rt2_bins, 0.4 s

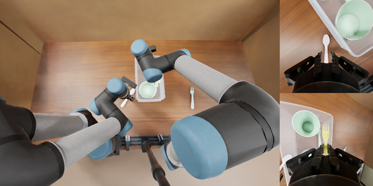R 433 -55 140, 7 -38 -92, 5 -92 38, 13. L 290 138 61, 12 -8 -99, -58 -81 0, 33. Camera 40 55 918, 30 0 -95, -2 -100 0

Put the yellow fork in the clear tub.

0 128 129 80 128 128 128 255 127 129 107 128 128 128 158
